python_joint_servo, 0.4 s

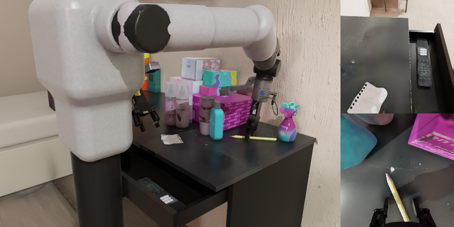R joints 89 10 -127 -41 40 5 65, 545 -94 14, -4 12 -99, 96 29 0, 43. L joints -74 80 104 -134 -41 29 -31, 237 100 66, 3 -59 -81, -100 -7 2, 59. Camera -311 -697 411, 60 74 -30, 78 -63 0
right.servo_j([1.558, 0.167, -2.212, -0.717, 0.704, 0.079, 1.141])
right.gripper.move(0.043)
left.servo_j([-1.289, 1.397, 1.820, -2.339, -0.723, 0.497, -0.545])
left.gripper.move(0.059)

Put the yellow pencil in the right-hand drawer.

right.servo_j([1.554, 0.171, -2.215, -0.728, 0.699, 0.082, 1.128])
right.gripper.move(0.000)
left.servo_j([-1.311, 1.543, 1.804, -2.306, -0.745, 0.488, -0.596])
left.gripper.move(0.060)
